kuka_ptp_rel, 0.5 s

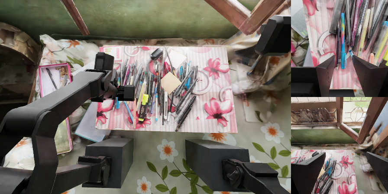R joints 0 70 74 -44 0 1, 353 -229 372, 76 1 -65, -1 -100 -2, 86. L joints -4 100 45 -29 0 -2, 277 210 58, 10 0 -100, -3 -100 0, 36. Camera 147 60 634, 21 3 -98, 1 -100 -3

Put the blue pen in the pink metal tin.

L: PTP_REL {A1 -0.21, A2 -1.66, A3 -2.21, A4 0.97, A5 -0.09, A6 -0.14}
L: GRIP(35.5)
